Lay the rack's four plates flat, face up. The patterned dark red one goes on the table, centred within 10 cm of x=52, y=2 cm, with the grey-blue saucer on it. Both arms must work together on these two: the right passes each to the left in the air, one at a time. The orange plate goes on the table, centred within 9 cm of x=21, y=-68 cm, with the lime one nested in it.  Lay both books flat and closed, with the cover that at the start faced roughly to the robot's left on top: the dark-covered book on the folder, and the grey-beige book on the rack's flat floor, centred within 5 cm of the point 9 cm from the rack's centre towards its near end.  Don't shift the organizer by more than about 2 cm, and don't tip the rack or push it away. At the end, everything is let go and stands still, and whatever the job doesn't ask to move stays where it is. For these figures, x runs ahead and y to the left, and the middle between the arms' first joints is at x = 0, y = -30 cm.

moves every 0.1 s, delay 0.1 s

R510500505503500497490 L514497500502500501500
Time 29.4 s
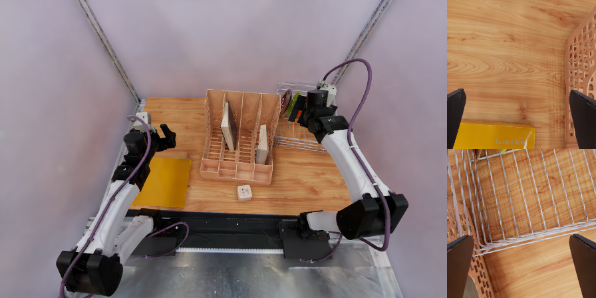C559 R584648372531555577592504460085 L437654361506531595598482500084

R520499510505500493490 L529495501504501502500
R533505523509499490479 L552491499509501502491
R543504535514498487485 L563487500513499502491
R541508549517497486477 L567483501517495501487
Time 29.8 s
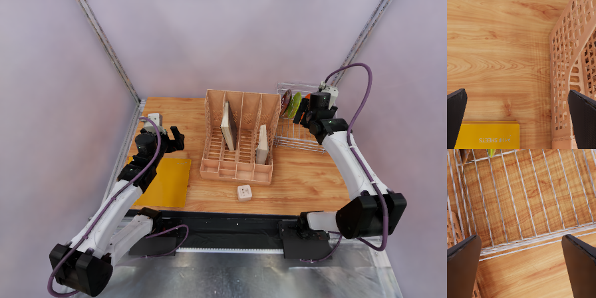C559 R593653374535552578591500459062 L454655359514530594598486489076

R536512560518496485487 L565478504520492500493
R524511569520496483485 L562473505522489499492
R517508573521497480493 L561469504523488498500
R508500569522500479495 L557465502522489497500
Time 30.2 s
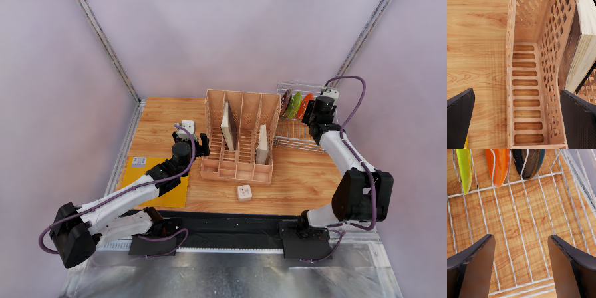C559 R603665390540541582591492460044 L480656357517518597599494484067

R504492564522503479500 L556458502522490495500
R501486550520505483500 L543456507519491493500
R502479541518505486500 L533461511516492492500
R504468528516505491500 L515470510511493493500
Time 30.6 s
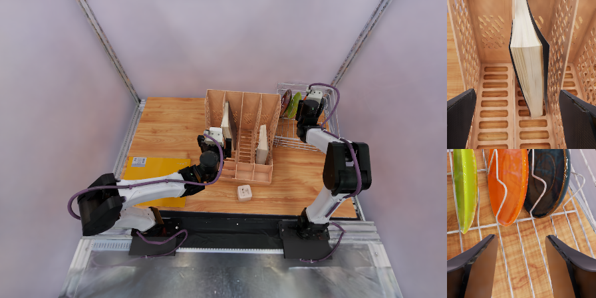C559 R603675405545528585589481459043 L498652357514504599599498486067

R505463519514505494500 L505475507508495494500
R502466511512503496500 L500478503505496494500
R501472509509502497500 L500480502504497495500
R499477507507502497500 L501483502503498496500
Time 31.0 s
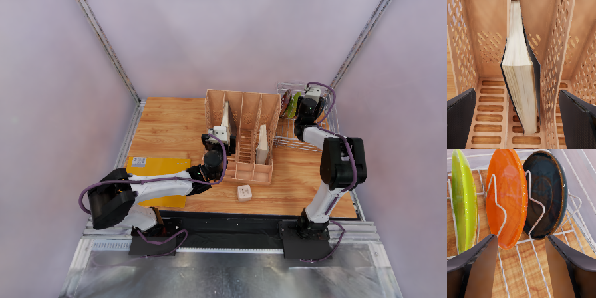C559 R605671408548520586588481456043 L498650358510500599599497490067

R499480506506502497500 L502484501503499496500
R499482506506501498500 L503486501503499497500
R499487504504501499500 L502492500
R500494502 L501496500
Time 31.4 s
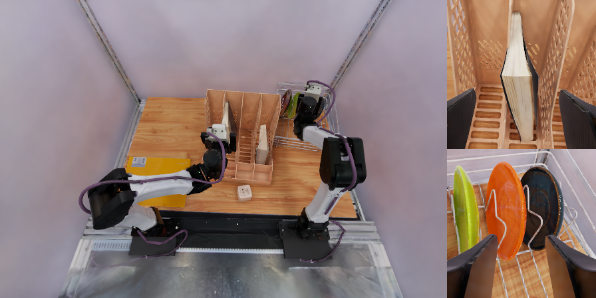C559 R605666410549515586587482454043 L498646359509497600599493491067

L501501500
R499502500 L501503500
R499503500 L501503500
R499503500 L501503500
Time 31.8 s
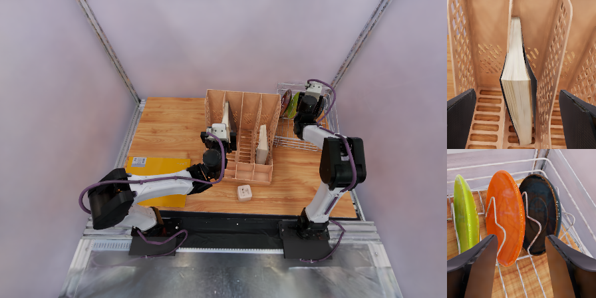C559 R605665410550514586586482453043 L498645359508496600599493492067

R499503500 L501503500
R499503500 L501502500
R499503500
R499503500
R500503500
R500503500
R500503500
R500502500
